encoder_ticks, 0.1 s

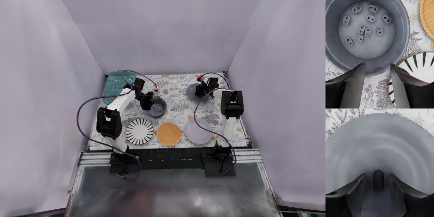R joints -3 124 78 1 -33 -28, 521 -247 25, 61 52 -59, 65 -76 -1, 38. L joints -18 99 80 -54 30 58, 329 139 124, 8 -56 -83, -98 -17 2, 40. Camera -179 38 941, 51 1 -86, -2 -100 -2
2018,3457,2935,2063,1667,1733,38,1848,3175,2961,1429,2394,2708,40

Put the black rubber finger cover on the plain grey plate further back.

2013,3427,2935,2034,1663,1729,38,1848,3175,2961,1429,2394,2708,41
